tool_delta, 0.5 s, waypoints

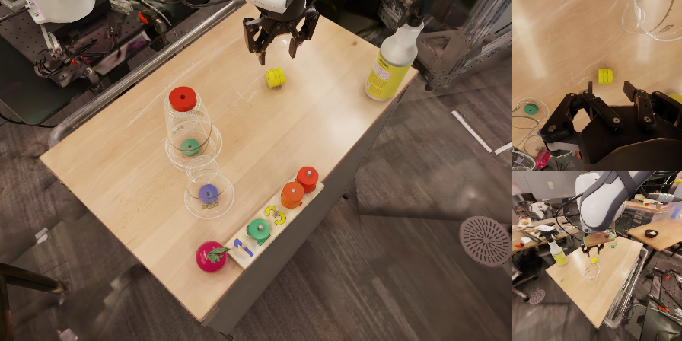R 50 521 526, -2 100 0, 95 2 31, 62. Camera 601, 1 89 45, 100 -1 0

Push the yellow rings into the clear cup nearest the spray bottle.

R500501528499500502501
